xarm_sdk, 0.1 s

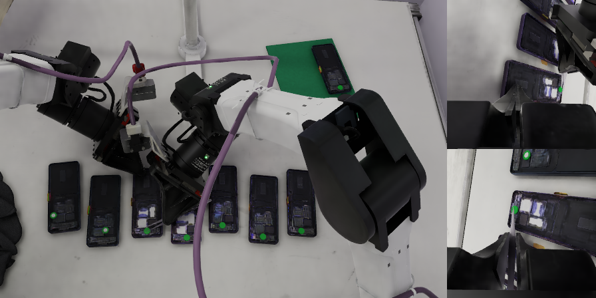R 208 20 33, -56 64 -53, 79 20 -59, 8. L 296 69 26, -26 -83 -49, -74 -16 65, 0. Camera -2 4 722, 44 -11 -89, -2 -99 11
right.set_servo_cartesian([208.3, 20.1, 33.5, -132.2, -37.7, 70.3])
right.set_gripper_position(79)
left.set_servo_cartesian([295.7, 68.9, 26.1, 126.7, -35.3, -40.3])
left.set_gripper_position(0)

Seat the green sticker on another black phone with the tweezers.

right.set_servo_cartesian([209.3, 26.6, 61.5, -131.7, -41.8, 70.0])
right.set_gripper_position(0)
left.set_servo_cartesian([303.0, 67.1, 55.1, 129.6, -39.8, -42.1])
